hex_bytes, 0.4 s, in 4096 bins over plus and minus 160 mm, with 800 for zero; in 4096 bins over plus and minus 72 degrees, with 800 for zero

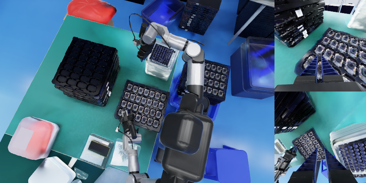R 28 1102 570, -21 97 -8, 71 21 67, 26. L -115 1317 238, -22 50 84, 97 0 26, 13. Camera 1381, -1 96 28, 100 1 0

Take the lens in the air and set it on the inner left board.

6F8AA874F7C37F5765BED7F57FA7FE8037FC801FFF
